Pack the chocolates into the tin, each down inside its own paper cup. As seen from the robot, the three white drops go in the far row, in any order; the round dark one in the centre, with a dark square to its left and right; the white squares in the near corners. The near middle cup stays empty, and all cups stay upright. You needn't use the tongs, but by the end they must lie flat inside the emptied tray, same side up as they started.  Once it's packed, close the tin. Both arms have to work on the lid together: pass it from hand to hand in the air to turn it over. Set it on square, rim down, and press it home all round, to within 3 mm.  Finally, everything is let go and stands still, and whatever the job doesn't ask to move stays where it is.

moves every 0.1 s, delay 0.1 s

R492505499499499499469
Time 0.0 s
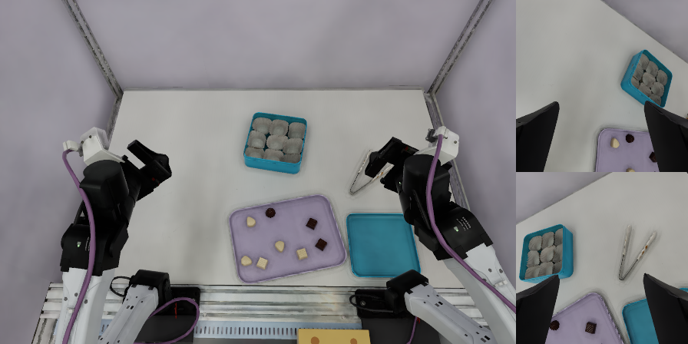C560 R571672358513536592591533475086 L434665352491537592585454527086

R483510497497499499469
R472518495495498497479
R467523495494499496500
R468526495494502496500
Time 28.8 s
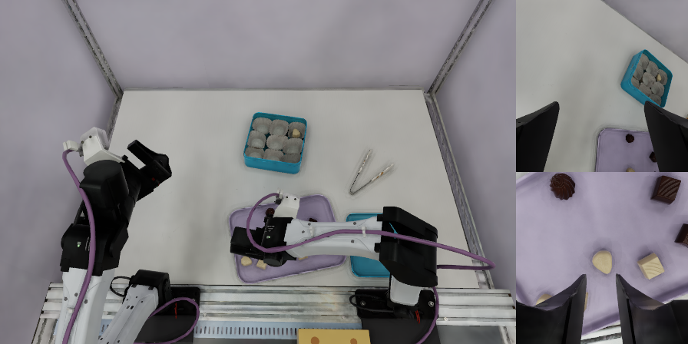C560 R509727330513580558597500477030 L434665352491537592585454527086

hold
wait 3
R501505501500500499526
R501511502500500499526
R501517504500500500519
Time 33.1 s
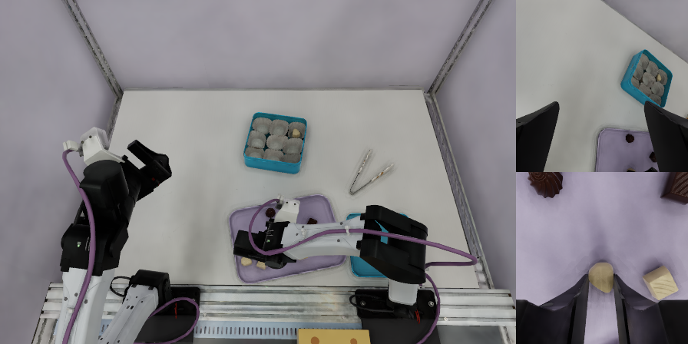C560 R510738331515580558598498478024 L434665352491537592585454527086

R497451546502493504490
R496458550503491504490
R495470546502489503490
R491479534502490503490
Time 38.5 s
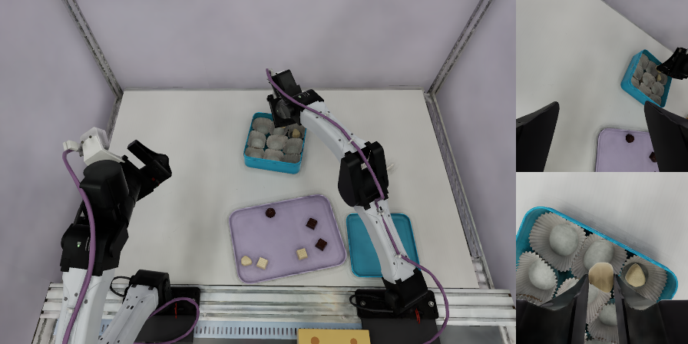C560 R512725429483578560596498529024 L434665352491537592585454527086

R494484508505499504490
R494484509505499504490
R494484508505499504490
R494484508505499504490
R494484508505499504490
R494484509505499504490
R494484509505500504490
R495484508505500504490
R495485508505500503490
R496486507504500503490
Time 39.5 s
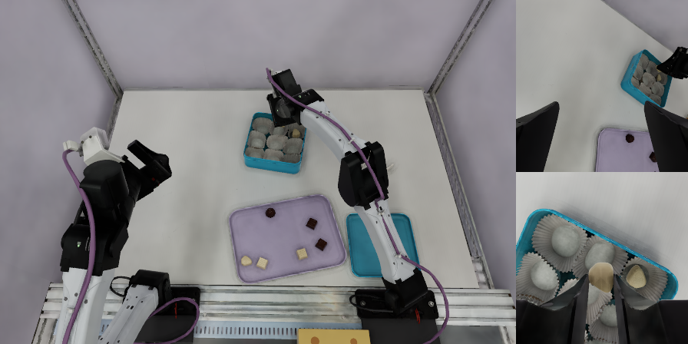C560 R511724429482578560596499530024 L434665352491537592585454527086

R496487506504500503490
R496487506504500503490
R496493507503500503490
R496500507503500502490
R497507507
R497513507502500502490
R498518505
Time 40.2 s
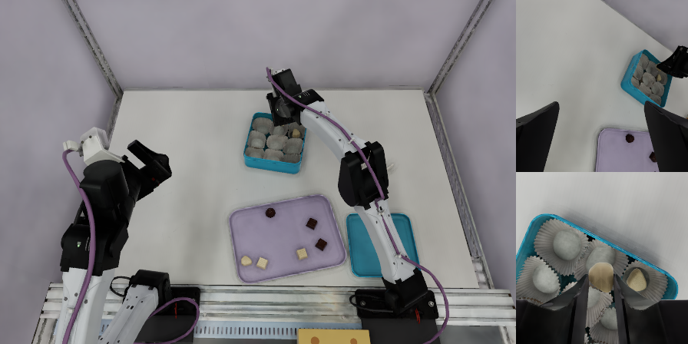C560 R511724430481577562596499530024 L434665352491537592585454527086

R498516504500500501490
R498515505
R497515504
R498515503500500500490
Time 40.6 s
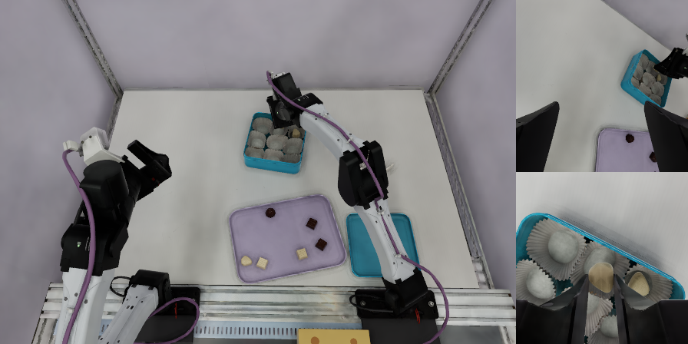C560 R511728431482577562596499529024 L434665352491537592585454527086

R498513502
R498513502
R498512502500499500490
R498511502
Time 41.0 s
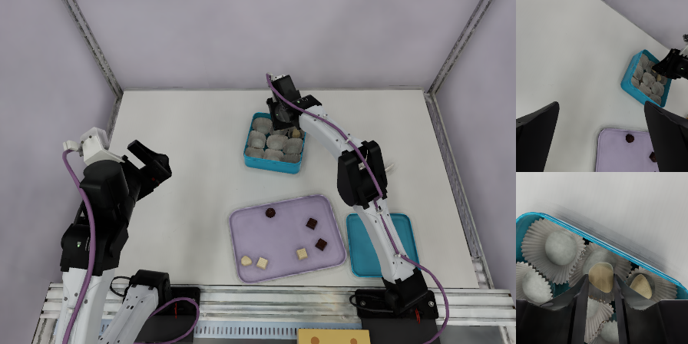C560 R511731431482577561596499529024 L434665352491537592585454527086

R498509502
R499507502
R498506502
R498505502
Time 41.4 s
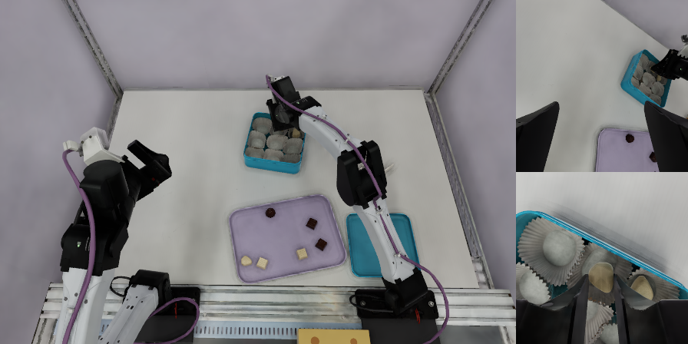C560 R511732431482577561595499530024 L434665352491537592585454527086

R498505502
R498505502
R498505502
R498505502
R498505502
R498504502
R499502502
R499502502
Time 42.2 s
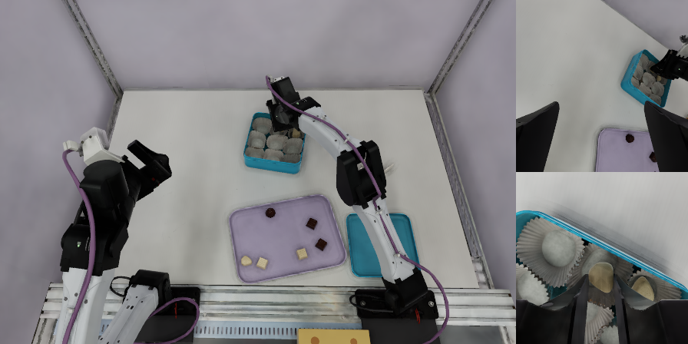C560 R511733431482577561595499530024 L434665352491537592585454527086

R499502502
R499502501
R499502501
R499502501
R499502500
R499502500
R499502500
R499502500
R499502500
R499502500
R500502500
R500502500
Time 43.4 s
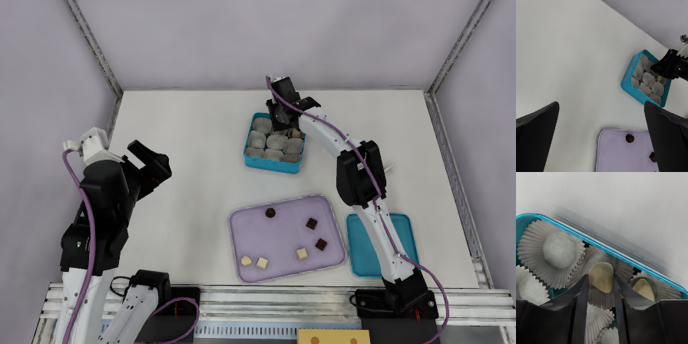C560 R510732431481577561595499530024 L434665352491537592585454527086

R500502500499500500514
R500502500499500500505
hold
R500498500500501500495
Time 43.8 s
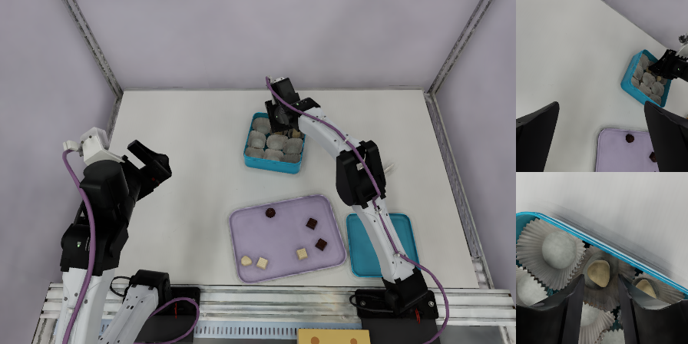C560 R510734431481577561595499530032 L434665352491537592585454527086

R500495500
R500494501
R500494501
R500494501
R500494501
R500484500502501501500
R500475499
R500455498504501503500
R500436497506501504500
R498423489508498505500
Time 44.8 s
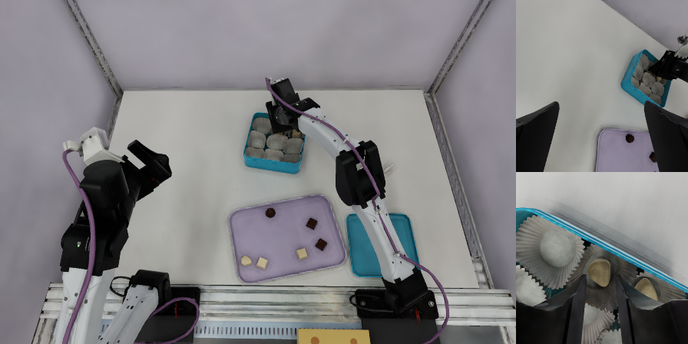C560 R511734430482578559595499530029 L434665352491537592585454527086

R497425491508498505500
R496422485509495506500
R493446472506490504500
R491470456502485501500
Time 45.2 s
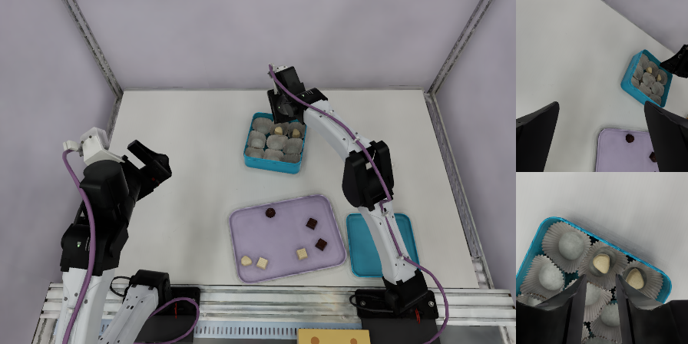C560 R511718429478574564595501532029 L434665352491537592585454527086

R487482450501481500500
R480481451503479502500
R477478453505478503500
R478476453506478504500
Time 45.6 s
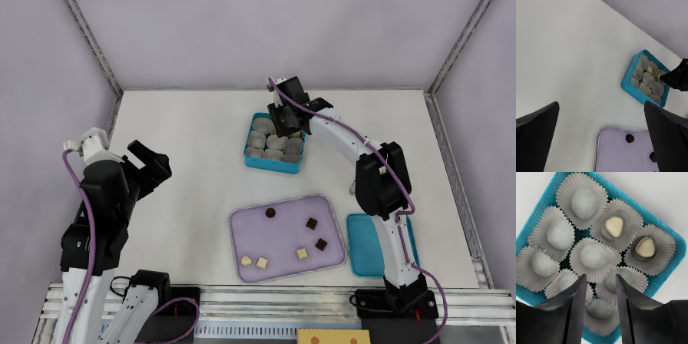C560 R511719414472578556589501545029 L434665352491537592585454527086

R479475454506478504500
R479476454505478504500
R479479453505478504500
R480483451504478504500
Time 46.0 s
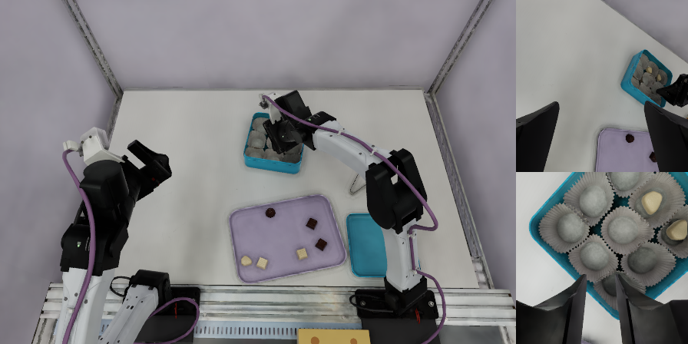C560 R507718400461578549579501561029 L434665352491537592585454527086

R481486449504478504500
R482486449505478504500
R485484465505483505500
R485484465505483505500
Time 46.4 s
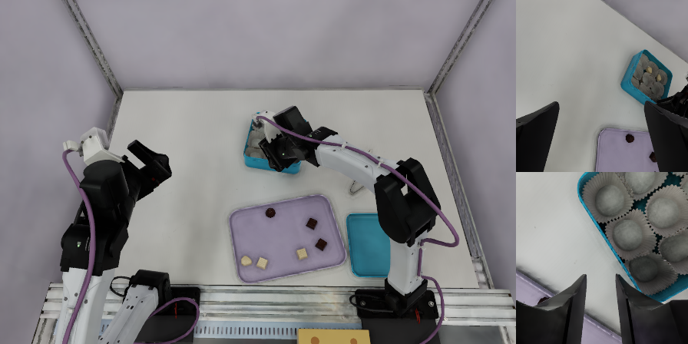C560 R504719385452578541567502575029 L434665352491537592585454527086

R484485463505483505500
R485490453504480505500
R486489461503484504500
R485487462504483505500
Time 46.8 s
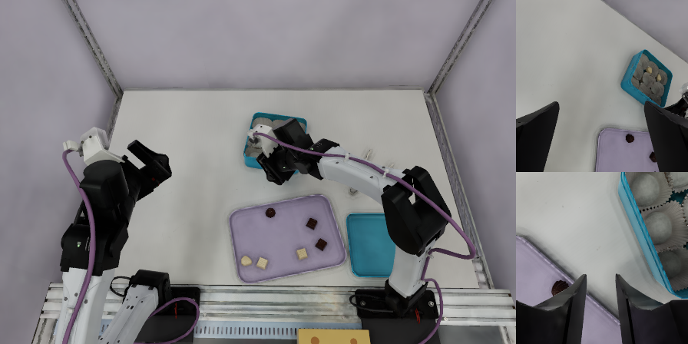C560 R502720375446577534555502583029 L434665352491537592585454527086

R486488461504483505500
R487492452503480505500
R485492446503478505500
R484492447503478505500
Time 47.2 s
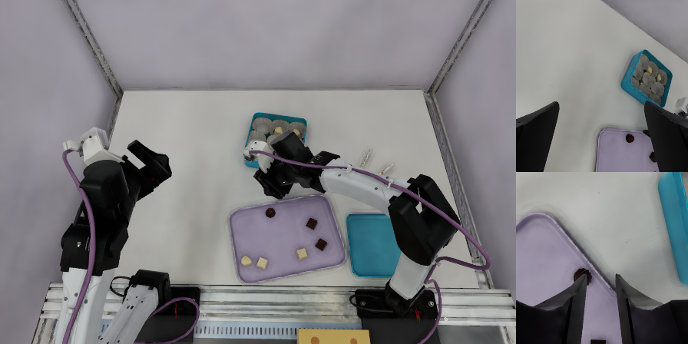C560 R500721364441576526542502591029 L434665352491537592585454527086

R485492447503478505500
R485493447503478505500
R486494447502478505500
R487494446502479505500
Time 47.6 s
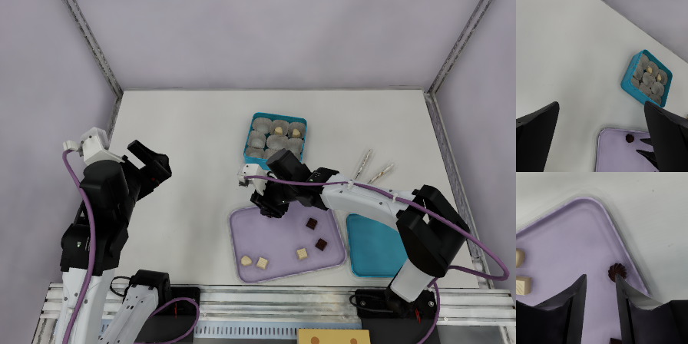C560 R496722349436575514524502597029 L434665352491537592585454527086

R490493459502484505500
R491493458502484505500
R490493457501483505500
R490494454501482505500
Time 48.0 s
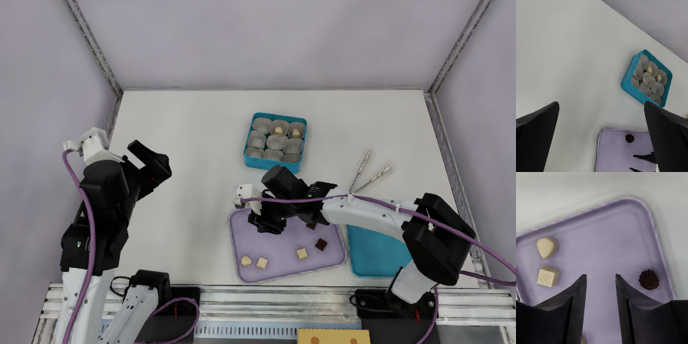C560 R494722337433574505509501600029 L434665352491537592585454527086

R490496454501481505500
R491497461501482504500
R492497467501484504500
R493496474500487504500
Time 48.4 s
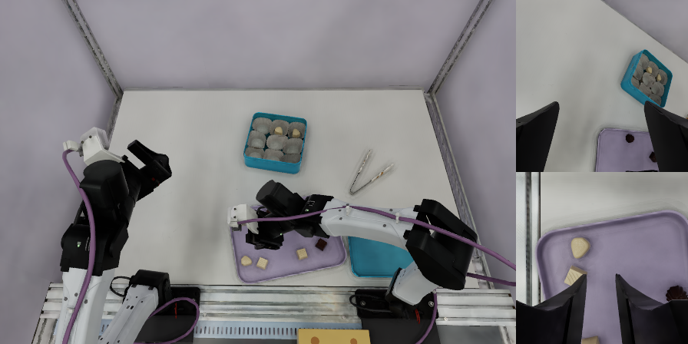C560 R491723326433574495493501600029 L434665352491537592585454527086

R493499479500491504500
R494503483499494503500
R494505486499495502500
R494507487499496502500
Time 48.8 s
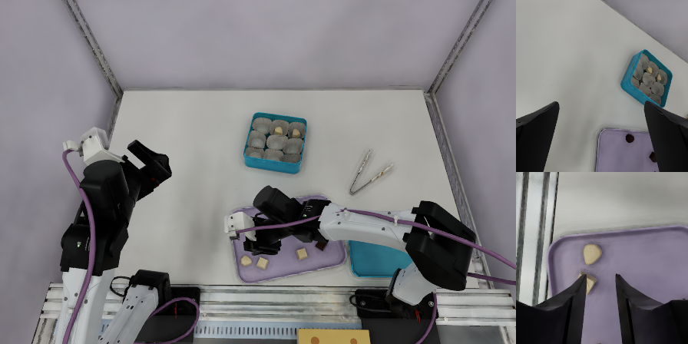C560 R489723323431572491487499599029 L434665352491537592585454527086

R494508488499497501500
R494510489498497501500
R494510490498497500500
R496508492
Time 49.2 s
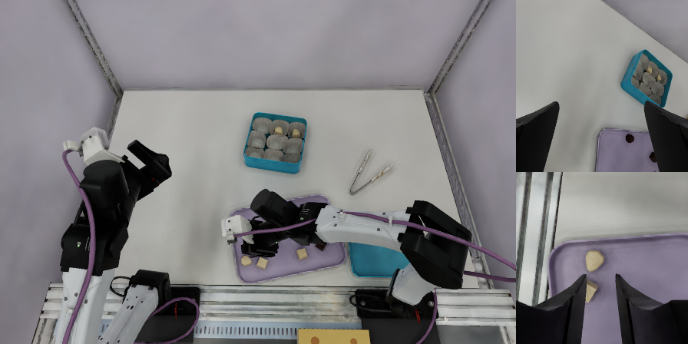C560 R487725322431571490485499599029 L434665352491537592585454527086

R498505491
R499501491
R498499491
R499499491
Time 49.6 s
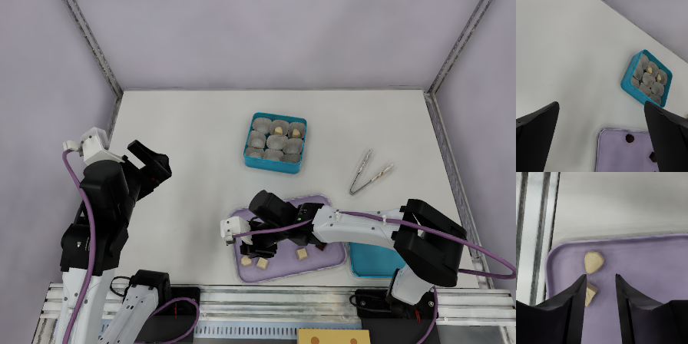C560 R487727322431572490485499599029 L434665352491537592585454527086

R499499491
R499500491
R499499491
R499499491
R499499491
R499499491
R499499491
R499500492
R500500494
R501500496
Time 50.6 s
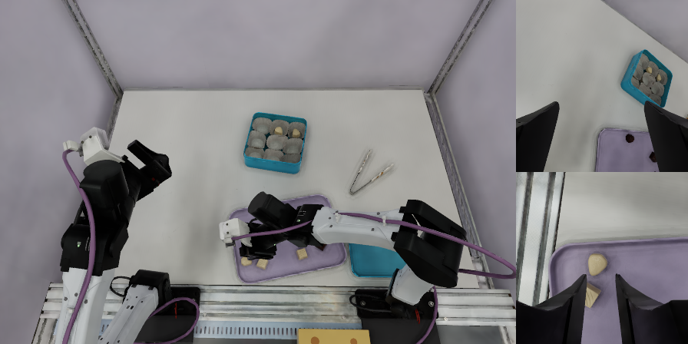C560 R486727321431572489483499599029 L434665352491537592585454527086

R501500497
R502500497
R501500497
R501500498
R501500498
R501500498
R501500498
R502500498
R501500498
R501500498
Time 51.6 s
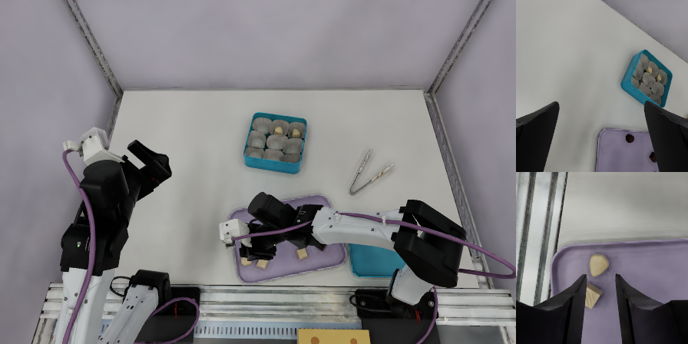C560 R486727320431572488483500599029 L434665352491537592585454527086

hold
hold
R500505498500501500527
R498511498500501500527
R497517498500501500520
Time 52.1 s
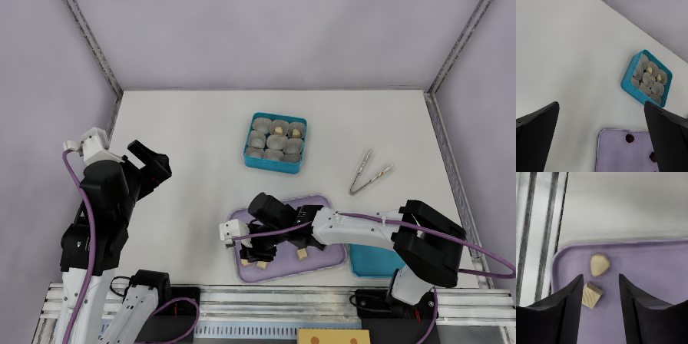C560 R486727320431571488483500598045 L434665352491537592585454527086

R496520499
R496520501
R496516501
R496512502
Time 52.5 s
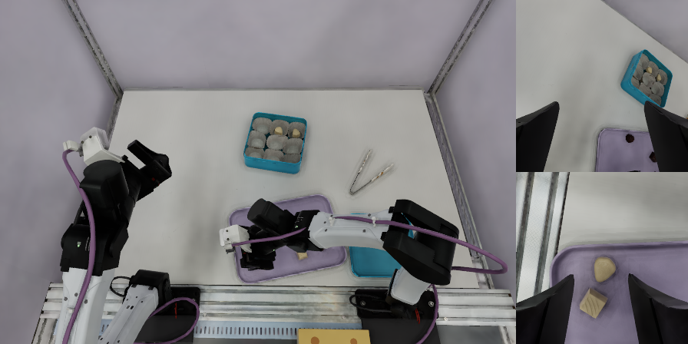C560 R485732318431571487482501598055 L434665352491537592585454527086

R496511503
R497512503
R498512502
R499512502
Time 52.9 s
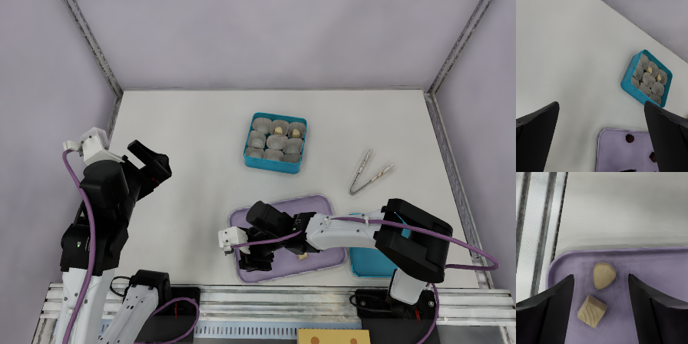C560 R484735318430571487482500598055 L434665352491537592585454527086

R499510502
R500509503
R501507503
R501506504
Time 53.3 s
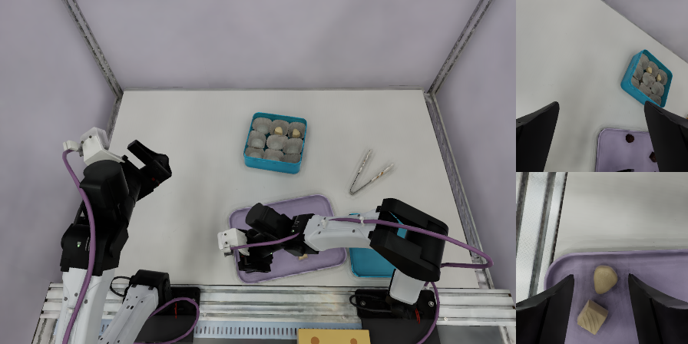C560 R484736318430570487481500598055 L434665352491537592585454527086

R501505504
R502505503
R502506503
R502505503
R502505503
R502506503
R502506503
R502506503
R502506503
R502506503
R502505503
R502504503
